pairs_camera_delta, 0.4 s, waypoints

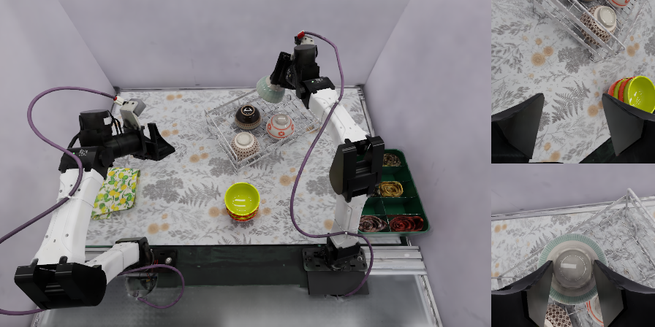R 116 -300 893, -25 -55 80, 93 9 35, 48. L -246 -52 763, 55 -31 77, 83 17 -53, 70. Camera 888, -1 -48 -88

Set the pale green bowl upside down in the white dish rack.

R: position x=+30 y=-32 z=+46 rotation rx=-1.0 ry=+17.0 rz=-8.0 grip=-43 | L: position x=-34 y=+17 z=+7 rotation rx=+1.4 ry=-11.5 rz=+14.7 grip=+1
